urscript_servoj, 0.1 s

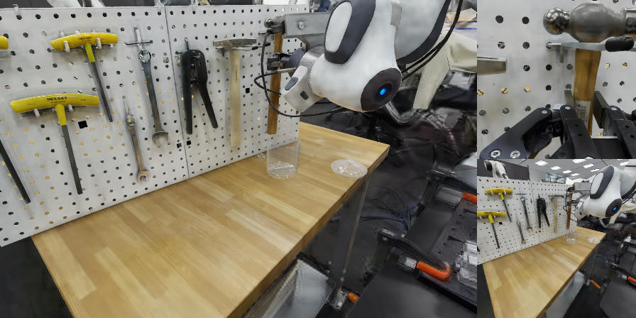R joints 2 14 8 -150 -147 102 -11, 592 -24 290, 93 -37 2, -37 -93 0, 24. Camera 116 529 395, 66 -57 -49, -66 -75 -3
servoj([0.0388, 0.2417, 0.1415, -2.6201, -2.5697, 1.7761, -0.2005])
rq_move(185)

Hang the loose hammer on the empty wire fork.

servoj([0.0378, 0.2417, 0.1424, -2.6201, -2.5697, 1.7762, -0.2009])
rq_move(241)
